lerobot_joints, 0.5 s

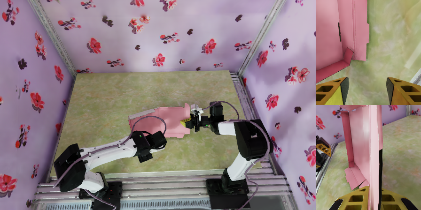R joints 7 99 37 26 -73 -18, 308 -104 128, 11 98 -16, 95 -15 -29, 2. L joints -62 82 57 -57 -17 10, 164 97 102, 30 3 -95, -90 -31 -30, 45. Camera -150 43 986, 55 -2 -84, -3 -100 1
{"right_j1.pos": 6.8, "right_j2.pos": 98.9, "right_j3.pos": 37.3, "right_j4.pos": 25.5, "right_j5.pos": -73.4, "right_j6.pos": -17.7, "right_grip.pos": 2, "left_j1.pos": -62.3, "left_j2.pos": 82.3, "left_j3.pos": 57.1, "left_j4.pos": -57.5, "left_j5.pos": -16.7, "left_j6.pos": 10.4, "left_grip.pos": 49}

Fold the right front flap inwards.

{"right_j1.pos": 6.8, "right_j2.pos": 99.5, "right_j3.pos": 37.3, "right_j4.pos": 25.6, "right_j5.pos": -72.5, "right_j6.pos": -17.5, "right_grip.pos": 0, "left_j1.pos": -61.5, "left_j2.pos": 80.2, "left_j3.pos": 58.2, "left_j4.pos": -59.2, "left_j5.pos": -13.2, "left_j6.pos": 12.4, "left_grip.pos": 49}
